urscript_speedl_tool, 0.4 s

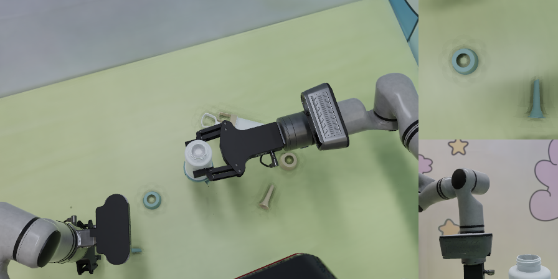R -18 796 202, -96 0 -27, -27 0 96, 42. L -207 953 74, 5 100 3, 8 3 -100, 25. Camera 1007, 0 96 28, 100 0 0

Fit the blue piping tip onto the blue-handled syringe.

speedl(in_tool([0.000, 0.002, -0.002, 0.00, 0.00, 0.00]), a=5) # right
rq_move(255) # right
speedl(in_tool([-0.002, -0.002, 0.000, 0.00, -0.01, 0.05]), a=5) # left
rq_move(156) # left
